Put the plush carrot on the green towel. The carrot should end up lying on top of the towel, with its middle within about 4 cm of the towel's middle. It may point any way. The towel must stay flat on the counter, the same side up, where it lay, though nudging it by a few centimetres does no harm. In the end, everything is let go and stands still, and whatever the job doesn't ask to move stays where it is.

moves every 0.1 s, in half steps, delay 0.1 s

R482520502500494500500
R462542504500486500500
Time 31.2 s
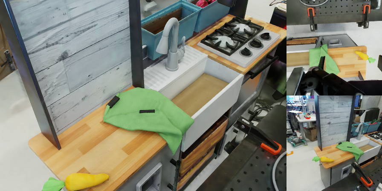C543 R531542337499600497427497432085e611456251

R442562506500480500500
R430576507500476500500
R424580508500474500500
R442560506500480502500
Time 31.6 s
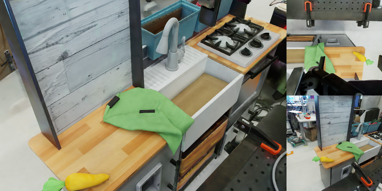C543 R526548338500600497432498427085e608454255

R442558508500480502500
R439558509500478502500
R430564509501476504500
R442550508500480502500
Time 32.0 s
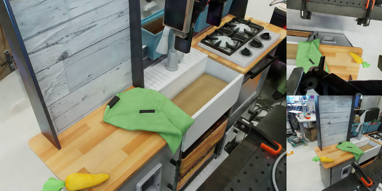C543 R517559338500600498440499420085e600452263

R439554509498480502500
R435556512498478502500
R425562514500476502500
R437550511500480502500
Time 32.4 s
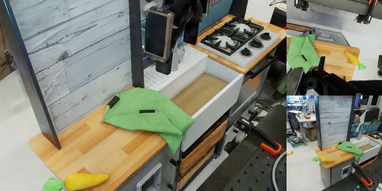C543 R511567339501600498447499415085e594451269

R435554512500480502500
R433558514500478502500
R428566515500476502500
R439552513500480502500
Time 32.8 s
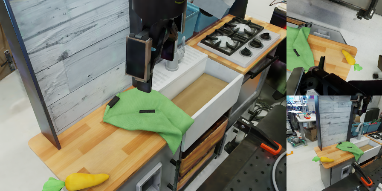C543 R503577339500600498457498410085e585452277

R436558516500480502500
R434560516502478502500
R428568517502474502500
R440554515502480502500
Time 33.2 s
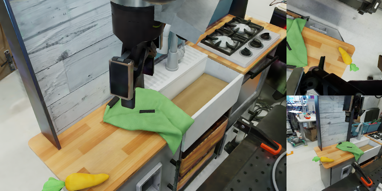C543 R495586339500600498466498406085e576454284

R438560515502478500500
R436562518502478502500
R430570519502474502500
R440556517500480502500
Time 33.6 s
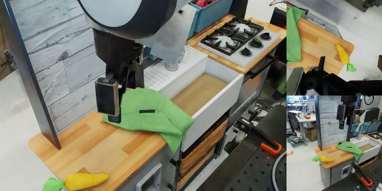C543 R488595340501600498475498403085e568458290

R440562515500478502500
R436566516502478502500
R430572517502474502500
R442558514502480502500
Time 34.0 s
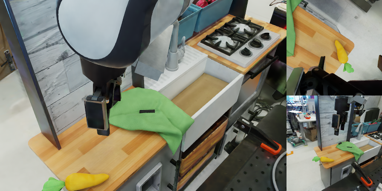C543 R483603341501600498483498401085e560463295

R440564515502480502500
R438568517502478502500
R434576516503474503500
R444562514503480503500
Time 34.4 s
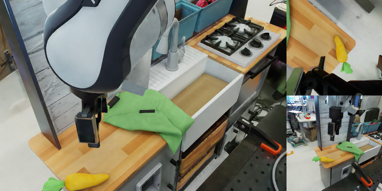C543 R475613341501600498494498400085e552470301

R444568514502478502500
R444572514502478502500
R438580515503474503500
R448564515503480503500
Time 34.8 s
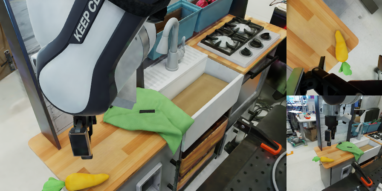C543 R470622342502600499503499400085e546477305

R450572515503482503500
R452570514502482502500
R454568516502484502500
R456564515503484503500
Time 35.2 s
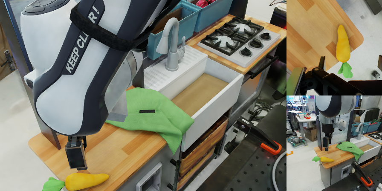C543 R466633342502600499511499401085e540485308

R464550514503488503500
R470542514503492503500
R476534513503494503500
R478528513503496503500
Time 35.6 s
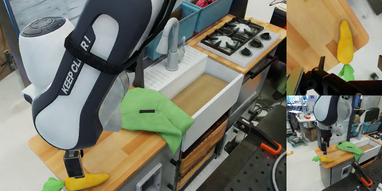C543 R462641342502600498516498401085e535492311

R480524512
R482522512
R482520512504496501500
R482520512504496501500
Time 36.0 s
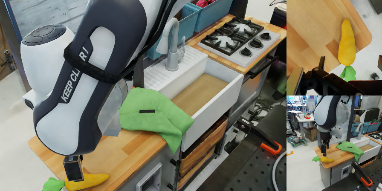C543 R461645342501600498516498401085e534496312

R484518512504496501500
R484514512
R486508513
R489504515505496503500
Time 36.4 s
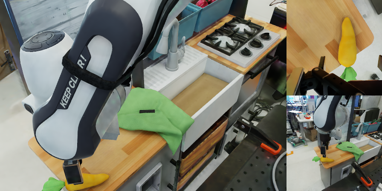C543 R461648342501600498517498401085e533498312

R489500515505496503500
R490500512
R492500510
R493502506
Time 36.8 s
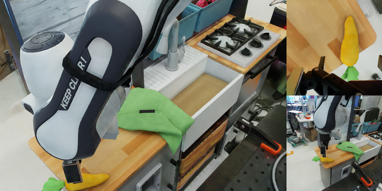C543 R460648343501600499518499402085e533498312

R497502503
hold
hold
hold
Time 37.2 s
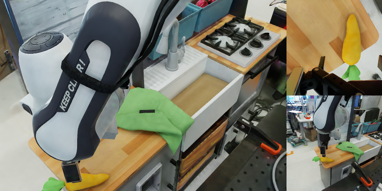C543 R459648344500600500519500402085e532499312

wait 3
R503520493
R506538489500498500500
R505546487
R505550487
R502546491500498500500
R499538496
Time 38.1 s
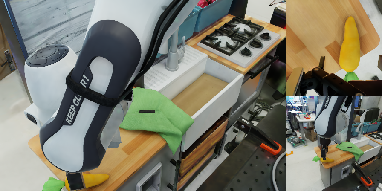C543 R460654342500600500520500402085e531502312

R496530499
R496520501
R496518501
R496516501
